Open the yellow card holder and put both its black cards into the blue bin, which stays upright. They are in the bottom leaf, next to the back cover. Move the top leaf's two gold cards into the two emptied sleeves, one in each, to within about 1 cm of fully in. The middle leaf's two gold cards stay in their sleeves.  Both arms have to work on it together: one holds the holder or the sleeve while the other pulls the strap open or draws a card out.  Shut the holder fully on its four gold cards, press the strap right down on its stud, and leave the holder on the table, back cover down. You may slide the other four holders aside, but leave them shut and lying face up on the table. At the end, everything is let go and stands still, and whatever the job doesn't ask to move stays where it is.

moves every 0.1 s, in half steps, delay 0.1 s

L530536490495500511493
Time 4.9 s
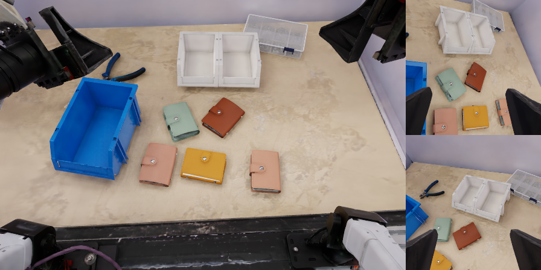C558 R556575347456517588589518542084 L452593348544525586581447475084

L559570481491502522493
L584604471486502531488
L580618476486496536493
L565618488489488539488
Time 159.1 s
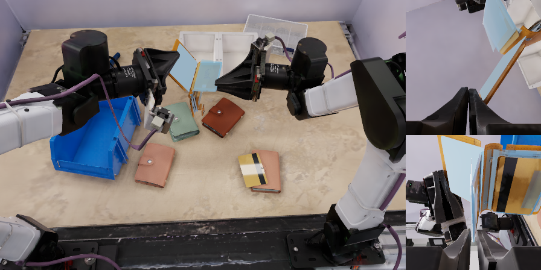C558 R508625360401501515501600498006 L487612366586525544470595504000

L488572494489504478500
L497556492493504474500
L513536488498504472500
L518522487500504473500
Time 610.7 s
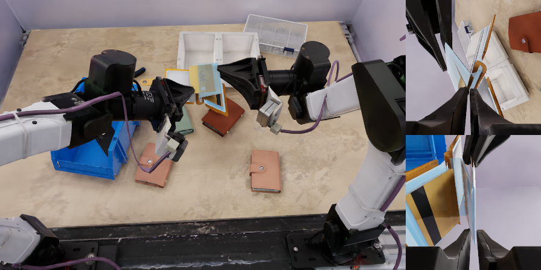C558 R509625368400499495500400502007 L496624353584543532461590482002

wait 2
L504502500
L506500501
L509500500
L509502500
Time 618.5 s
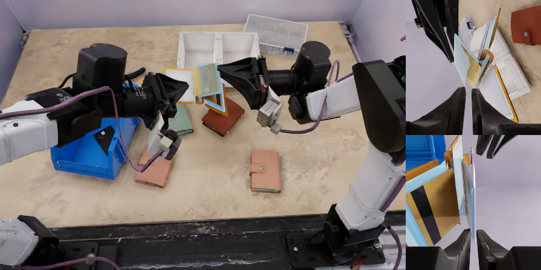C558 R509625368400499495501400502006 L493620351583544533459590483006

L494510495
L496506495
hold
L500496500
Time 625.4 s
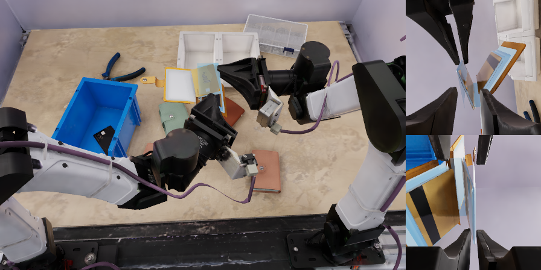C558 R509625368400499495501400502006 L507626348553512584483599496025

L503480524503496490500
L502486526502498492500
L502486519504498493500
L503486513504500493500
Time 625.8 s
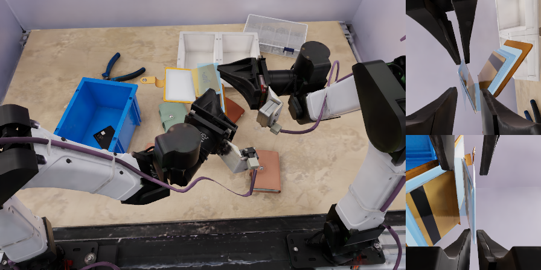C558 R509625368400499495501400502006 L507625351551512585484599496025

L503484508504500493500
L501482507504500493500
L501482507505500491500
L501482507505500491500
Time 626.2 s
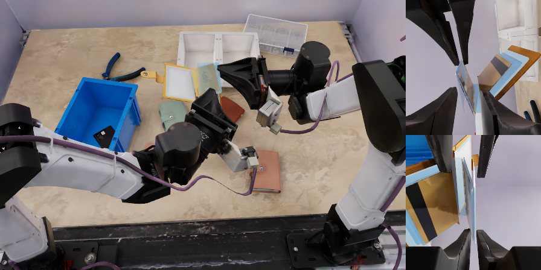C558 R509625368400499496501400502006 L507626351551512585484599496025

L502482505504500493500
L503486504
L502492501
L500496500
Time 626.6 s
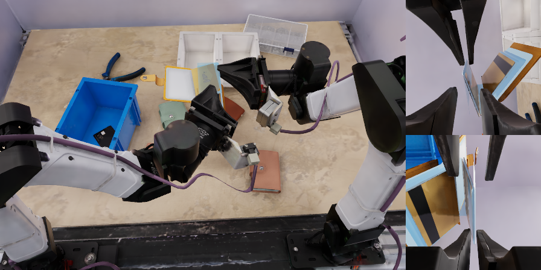C558 R509625368400499496501400502006 L507624352552509585487599497025

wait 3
L498496499
L498492499
L498488499
L500484500
L498480499
L498476499
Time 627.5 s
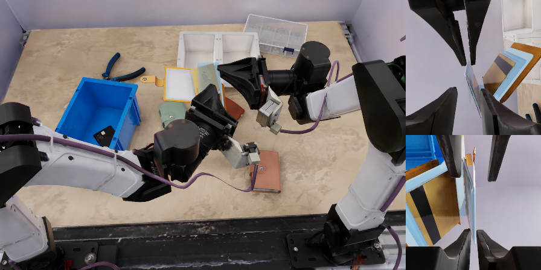C558 R509625368400499496501400502006 L507624352552509585488599497025

L498476499
L496476500
L496476500
L496476500
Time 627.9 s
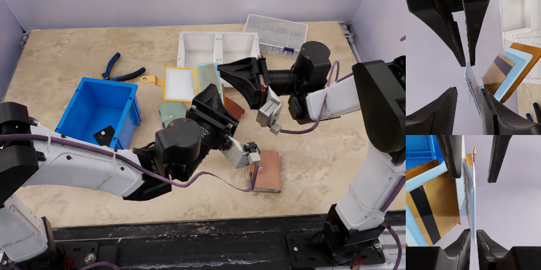C558 R509625368400499496501400501006 L507623352552510585486599497026

L496476500
L496476500
L496476500
L497478501
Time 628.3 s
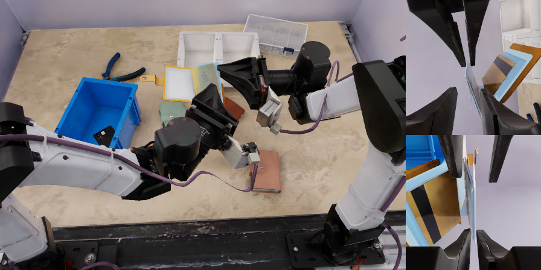C558 R509625368400499495501400501006 L507623352552511585485599496026

L500482500503498495500
L500486500
L500488500
L500490500
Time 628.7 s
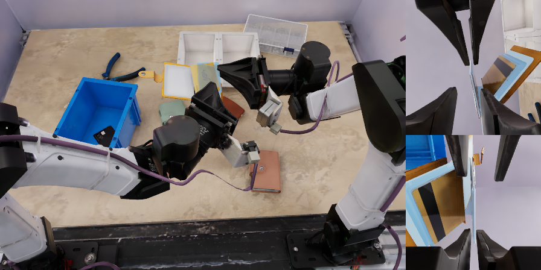C558 R509625368400499495501400501006 L507622352552511585486599496026

L500490500
L500490500
L500492500
L500492500
L500494500
L500494500
L500494500
L500494500
L500494500
L500494500
L500496500
L500496500
L500496500
L497502492
L497506483500502500500
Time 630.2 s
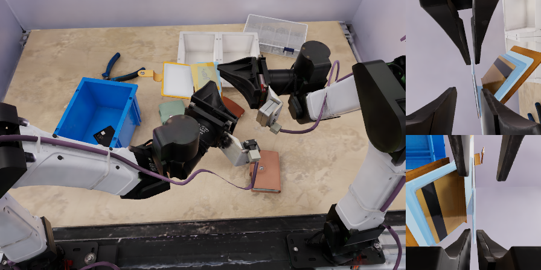C558 R509624368400499495501400501006 L507621352552510585487599497027

L487508464500506504500
L480508443498510508500
L448504431486508497495
R502502505 L424502429472504488495
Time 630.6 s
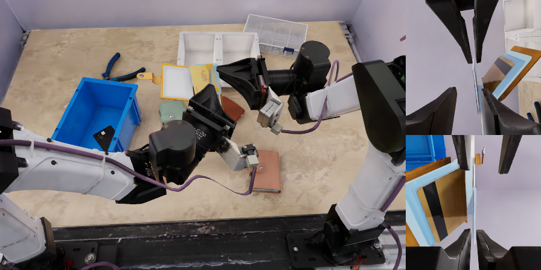C558 R508625366400499492500400502006 L505620348554509584489599497026

R508498511499514493495 L400508436459498479491
R510494507502520487495 L390560439442496486494
R516484504500538473495 L397614443428498499491
R521472498502554461495 L406640443422502507494
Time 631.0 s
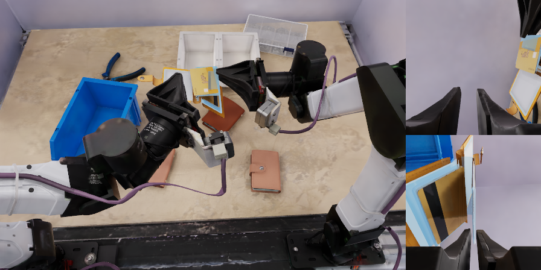C558 R508627367400502496498400507006 L492601340554495584518598494017

R524480497499564450495 L432650456432502519495
R525498495493568443495 L457656466444504530500
R535520502480572438495 L482660477456506542500
R548522511473574439495 L492654480464506544500
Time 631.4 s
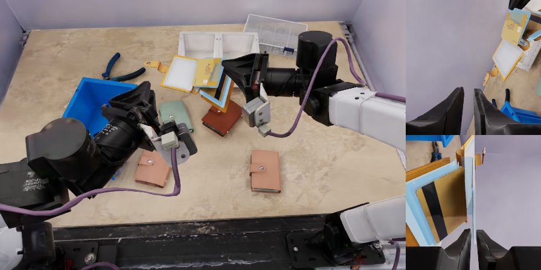C558 R511621366407524526478403511006 L478600334554502584536590474010

R560504519470574440495 L495642484470508545500
R569488519468574443495 L495628484475508541500
R572484517466576449495 L496618487475506539500
R573488511463576450495 L498616486476508537500
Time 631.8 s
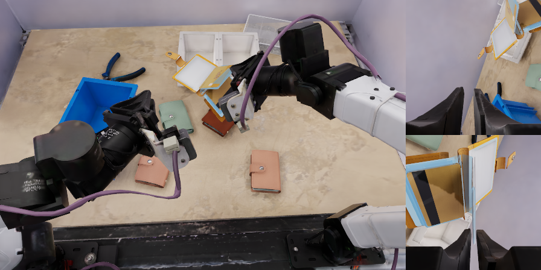C558 R518623367431556546457417536006 L478604334554508584533589470010

R574500509457578458495 L499616488478508538500
R578508506453578465495 L499612488478508538500
R581508503451582477495 L497604487481506537500
R580502498451582486495 L496580491484504530500
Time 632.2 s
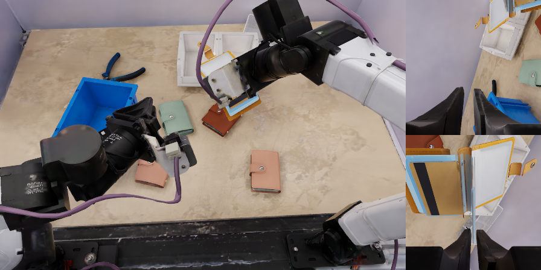C558 R528624368464579549457439567006 L478610333555514582528590466010

R574498495453584491495 L513566500478502513500
R573500494452584493495 L531556509470500498500
R571502494455586500495 L563556521455498482500
R564504490457586505495 L583546531447496464500
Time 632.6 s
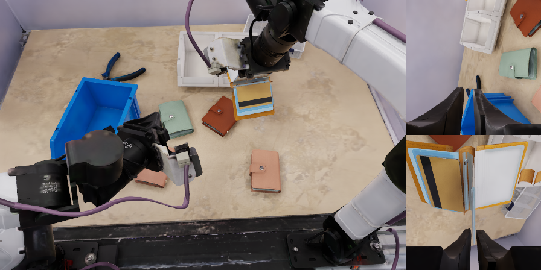C558 R538625369487592536484462591006 L481622333555528579521587455010

R555502485464588513495 L599534535440494451500
R545500487471590521495 L606526534438494441500
R536500487476592526495 L613524533438494437500
R528500490478592529495 L618522533438494437500
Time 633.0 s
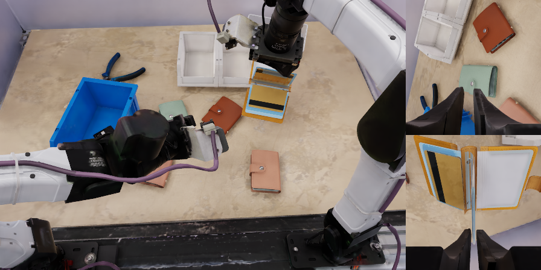C558 R548626368498598521525480595006 L494634338557542570535565433010

R519500494479592532495 L622522533438494437500
R514502494479590532495 L624516534439494435500
R512502495480590535495 L622512533441494436490
R509502496480590535495 L618510533442494437490
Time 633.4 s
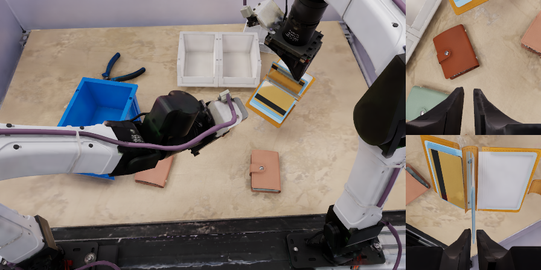C558 R555627366495599512565494576006 L509644343565549558551530419008

R506502496481588542495 L588490525461496453500
R504502497483586547495 L557474516479498467500
R501504498486584554495 L534458508494500477500
R498506495485582555495 L524454510502500483500
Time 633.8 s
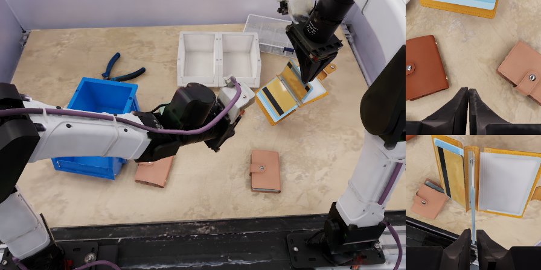C558 R560629365484599506590512541006 L519650345572549550556502417000

R492504494489580557495 L520456515506500488500
R488492501496580556495 L516460517507500490500
R487486504505574561495 L512464515506500492500
R488486505509570565495 L508474511505500494500
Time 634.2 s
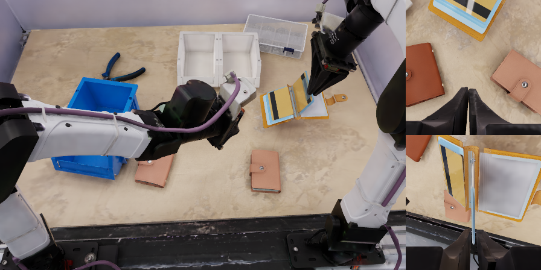C558 R564634360466594503594534498006 L522647346574546549556499417000

R488496505520558575495 L499488506
R490502506530548583495 L497494501
R491506509539540590495 L497496501
R491502513547536592495
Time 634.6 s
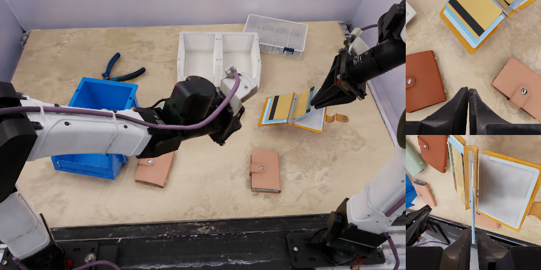C558 R566639355443580517574559468006 L522645347575544550556499417000

R487486525546524568495
R484468532542512544495
R484452539537502524495
R483454529532498516495
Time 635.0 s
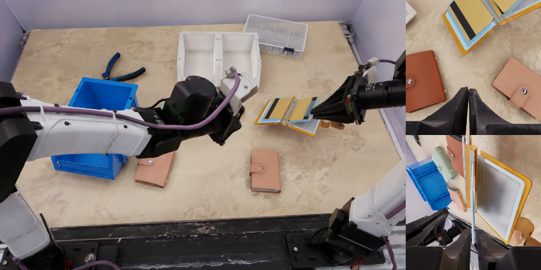C558 R567644354428560534549579465006 L522645347575544550556499417000

R484460519522498514495
R486462515520498513495
R485468512517498511495
R486474509513498509495 L498504499
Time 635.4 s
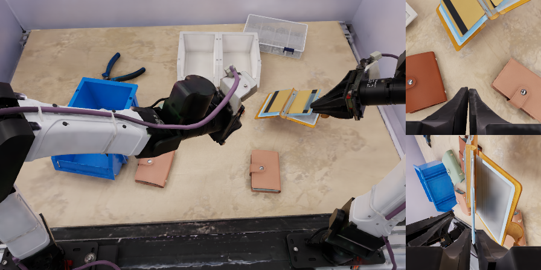C558 R566641357426555538547583471006 L522644347575543550556499417000

R491484504508498506495 L498504499
R496494500 L498504499
L498504499
L498504499
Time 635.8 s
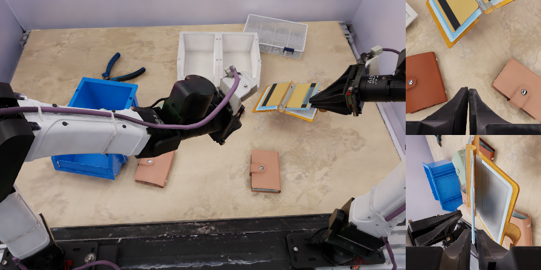C558 R564638358424551540544586476006 L522644347575543550556499417000

R501504498 L498504499
R501504498 L498504499
R501506498 L498504499
R501504498 L499504497
R501504498 L499504497
L499504497
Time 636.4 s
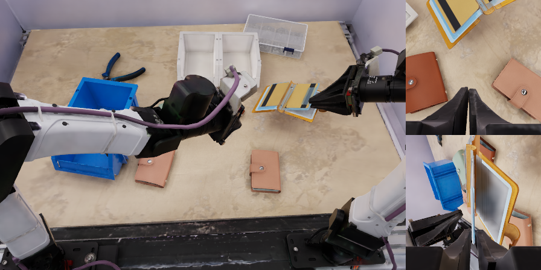C558 R564638358423550540544586476006 L522644347575543550556499417000

L498504499
L498504499
L499504497
L499504497
L499504497
L498504499
L498504499
L512530508500504500500
L525554517502508496500
L535572524503512495500
L541592530503514495500
L544590532506516492500
L549570532508516488500
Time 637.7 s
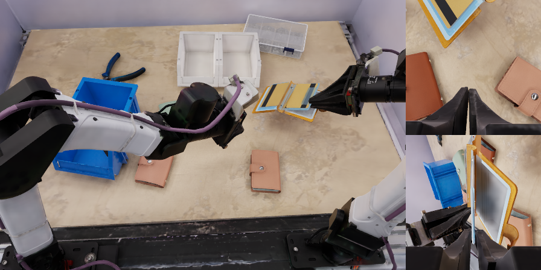C558 R564638358423550540544586476006 L525656350577543547553498415000

R508514497499500502495 L560556537510516485500
R514526494500500504495 L569542545511516483500
R513526493 L563516539513512484500
R515538492502500505495 L560506537511508488500
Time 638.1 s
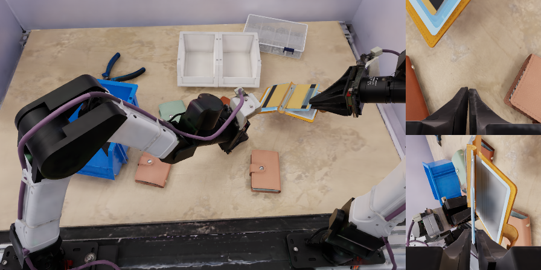C558 R565639357424550540544586475006 L531669354581542542547498412000

R517540493505498507495 L559502535507506490500
R517550493509498509495 L568502542507504490500
R515554497510498512495 L569516540505502494500
R508556497512498513495 L548522525
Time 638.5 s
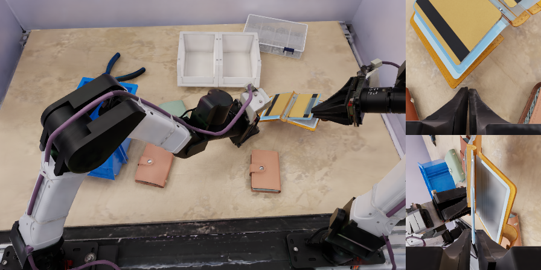C558 R568646355423550540542587473006 L539669359583536542545499411000

R502552501512498513495 L533518515
R495554497509496514495 L520504510
R492554498509496514495 L520496508
R494552499511498514495 L519498507
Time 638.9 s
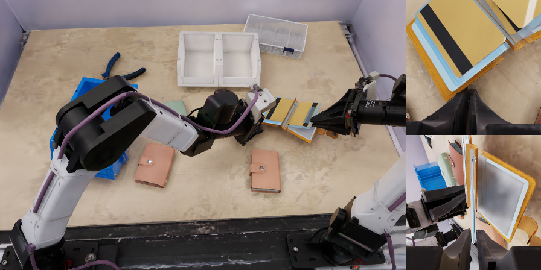C558 R570656355422547541541588476006 L541672361583537541545499411000

R494546499511498514495 L519498507
R494536499510498512495 L517498506
R493526496508498511495 L509498505
R491520495506498510495 L503498504
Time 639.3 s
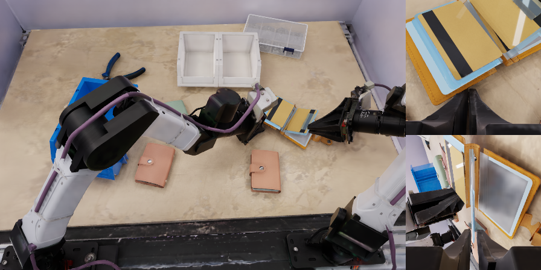C558 R570663356421544543538590478006 L543672362583536541545499411000

R492518494503498511495 L495498504
R492520494503498511495 L493498505
R490516493502498510495 L493498505
R491516491503498508495 L490498506
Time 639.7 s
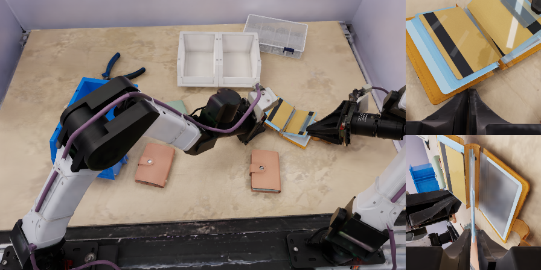C558 R570666356420542543537591480006 L543672362584536541545499410000

R491516491503498508495 L489500508
R493514492503498508495 L487500507
R491514491501498507495 L485500508
R493514492502498505495 L482500509
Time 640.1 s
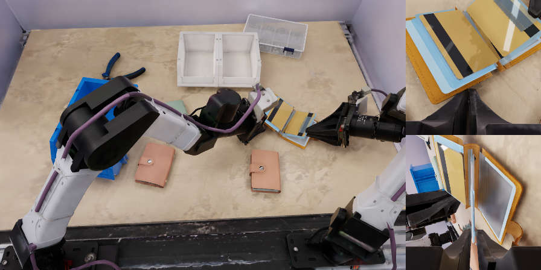C558 R570667356420540544535591480006 L543672362584536541544499410000

R493510492 L482500509
R493510492 L482500509
R493508492500498504495 L485500508
R493508492499498506495 L485500508
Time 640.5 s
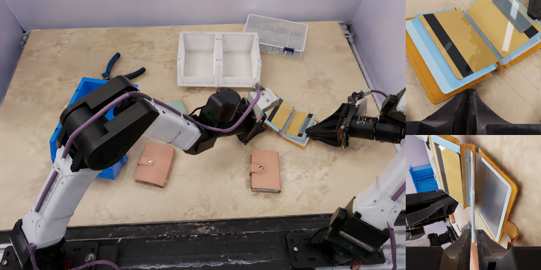C558 R570668356420540544535591481006 L543672362584536540543499410000

R493506492499498506495 L485502508
R493506492499498506495 L485502508
R493504492 L490500506
R495504493 L491500504
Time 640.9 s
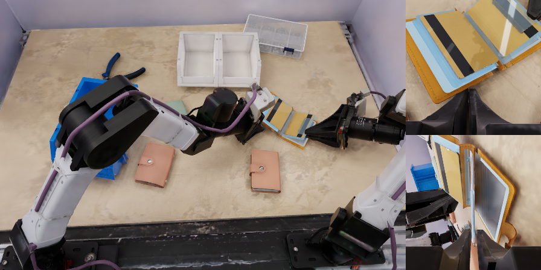C558 R570668356419539544534592481006 L542672362585535540543499410000

R496502494 L493500505
R496502494 L493500505
R496502494 L493500505
R496502494 L494500504
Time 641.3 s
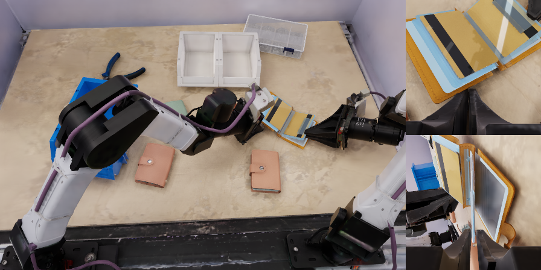C558 R570668356419538544533593482006 L542672362585534540543499410000

R496502494 L494500504
R497502496 L494500504
R497502496 L495500504
L495500504
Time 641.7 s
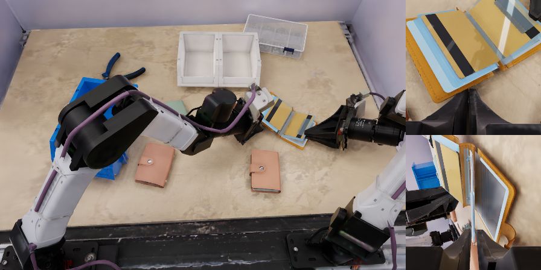C558 R570668355418538544533593482006 L542672362585534540543499410000

L498500504
hold
hold
hold
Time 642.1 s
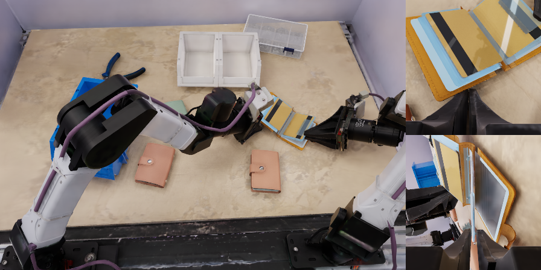C558 R569668355418538543532593481006 L541672363584535540544499410000

hold
R501502503501500498514
R501504503
R501504503501500498510
R504502506 L508500488498506499500
